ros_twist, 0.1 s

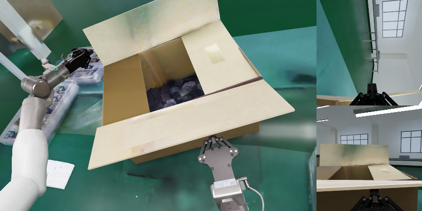R 405 -127 314, 92 31 25, 33 -95 0, 0. L 744 393 358, 94 -30 -17, 15 -8 99, 0. Camera 147 -209 759, 56 40 -73, 24 -92 -32

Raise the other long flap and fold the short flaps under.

right_twist: {linear: {x: 0.068, y: 0.028, z: 0.070}, angular: {x: -0.02, y: -0.04, z: 0.02}}
right_gripper: {position: 0.000}
left_twist: {linear: {x: 0.051, y: -0.005, z: 0.002}, angular: {x: 0.02, y: -0.01, z: 0.02}}
left_gripper: {position: 0.000}
